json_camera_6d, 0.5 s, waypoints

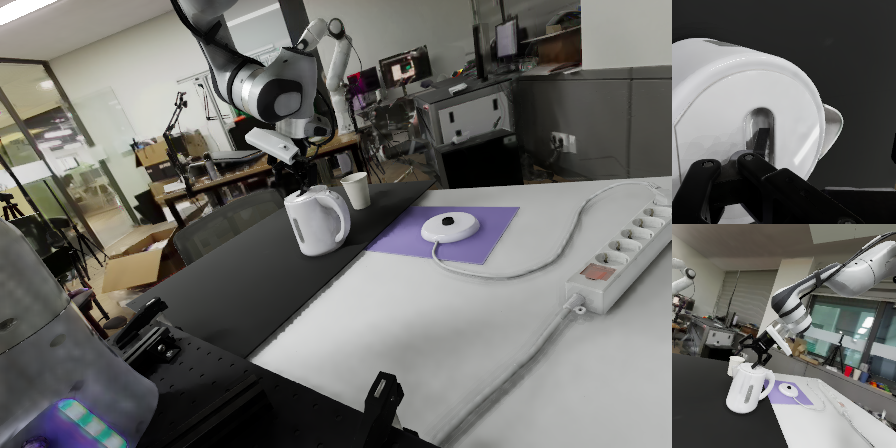R -124 -96 897, -13 76 64, -80 -46 38, 88. Camera 391, -30 -88 -36
{"arm": {"position": [-0.124, -0.096, 0.897], "rotation": [-0.582, 0.465, -0.668, -0.803, -0.461, 0.378], "gripper": 0.088}}

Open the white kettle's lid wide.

{"arm": {"position": [-0.130, -0.111, 0.885], "rotation": [-0.573, 0.464, -0.675, -0.730, -0.664, 0.163], "gripper": 0.088}}
